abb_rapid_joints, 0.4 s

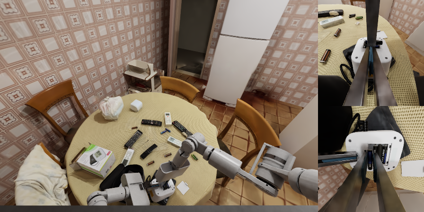R joints -52 95 35 -53 46 75 17, 334 -25 73, -12 30 -94, 39 -86 -33, 9. L joints -78 -88 144 -93 -8 32 20, 318 14 76, 33 -73 -60, -91 -41 0, 0. Torso joints 425. Base. Camera 56 -1 879, 75 0 -66, 0 -100 0
T_ROB_R: MoveAbsJ [-51.9,94.8,35.2,-53.3,46.4,74.9,17.2], vmax, fine, tool0;
T_ROB_R: g_MoveTo 9.5;
T_ROB_L: MoveAbsJ [-78.0,-87.7,144.2,-92.9,-7.7,32.5,20.3], vmax, fine, tool0;
T_ROB_L: g_MoveTo 0.0;
Set_torso [424.7];
Set_base [0.0,0.0,0.0];

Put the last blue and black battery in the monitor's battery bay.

T_ROB_R: MoveAbsJ [-51.8,96.0,35.9,-49.8,46.2,73.8,14.8], vmax, fine, tool0;
T_ROB_R: g_MoveTo 2.4;
